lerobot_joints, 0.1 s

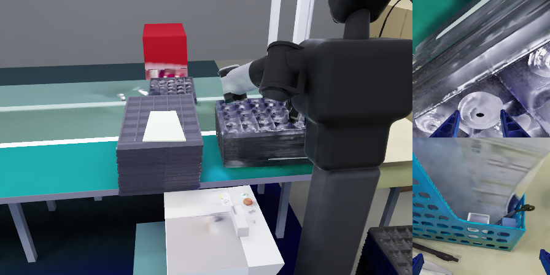R joints 1 -49 -14 -126 -50 61 -86, 444 -334 235, 79 19 -58, 26 -97 4, 103. L joints -61 37 -58 -134 50 100 -150, 279 12 183, 24 -15 -96, 61 79 3, 39. Camera -939 559 813, 87 -11 -48, -13 -99 0
{"right_j1.pos": 0.7, "right_j2.pos": -49.1, "right_j3.pos": -13.6, "right_j4.pos": -126.1, "right_j5.pos": -50.1, "right_j6.pos": 60.7, "right_j7.pos": -86.1, "right_grip.pos": 100, "left_j1.pos": -61.2, "left_j2.pos": 36.7, "left_j3.pos": -57.8, "left_j4.pos": -134.2, "left_j5.pos": 49.9, "left_j6.pos": 100.0, "left_j7.pos": -149.7, "left_grip.pos": 38}

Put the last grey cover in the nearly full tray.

{"right_j1.pos": 0.7, "right_j2.pos": -49.1, "right_j3.pos": -13.6, "right_j4.pos": -126.1, "right_j5.pos": -50.1, "right_j6.pos": 60.7, "right_j7.pos": -86.1, "right_grip.pos": 100, "left_j1.pos": -60.8, "left_j2.pos": 36.8, "left_j3.pos": -58.3, "left_j4.pos": -133.9, "left_j5.pos": 49.3, "left_j6.pos": 99.5, "left_j7.pos": -149.5, "left_grip.pos": 25}
